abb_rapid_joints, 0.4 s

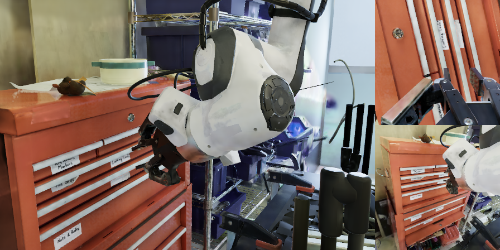R joints 8 23 19 -142 -131 122 74, 543 148 203, 87 -23 -43, -40 16 -90, 30. Camera 109 651 418, 53 -82 -22, -84 -54 0
MoveAbsJ [8.0,22.6,19.0,-142.4,-131.2,122.2,73.8], vmax, fine, tool0;
g_MoveTo 30.5;

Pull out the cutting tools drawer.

MoveAbsJ [9.5,27.9,16.5,-141.7,-143.4,113.1,77.1], vmax, fine, tool0;
g_MoveTo 30.3;
